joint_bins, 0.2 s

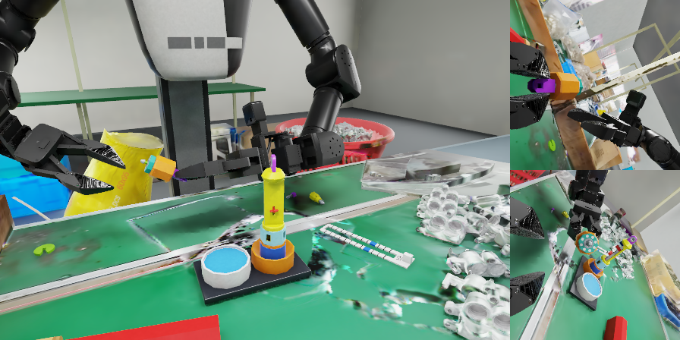R joints 52 -36 -21 -117 -42 19 56, 215 -233 153, 42 82 -38, 60 -57 -56, 44. L joints -23 29 -73 -69 4 -49 -11, 274 -120 156, 10 -99 3, -91 -11 -40, 18. Camera 835 -222 366, -85 39 -34, 42 91 -2

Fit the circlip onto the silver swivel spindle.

132 130 123 123 131 135 122 122 125 122 130 138 122 121 132 4
